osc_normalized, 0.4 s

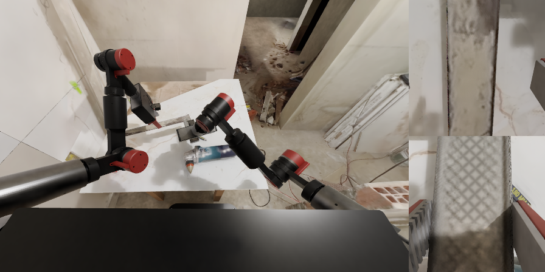R 480 50 120, 49 19 -85, 35 -94 -1, 41. L 542 216 147, 9 -25 -96, -94 -34 0, 70. Base. Head 0 56. Camera 110 -2 643, 57 0 -82, 1 -100 1

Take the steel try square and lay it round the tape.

[0.020, -0.024, 0.139, -0.004, 0.001, -0.010, 1.00, 0.000, 0.000, 0.000, 0.000, 0.000, 0.000, -1.00, 0.000, 0.000, 0.000, 0.000, 0.000]
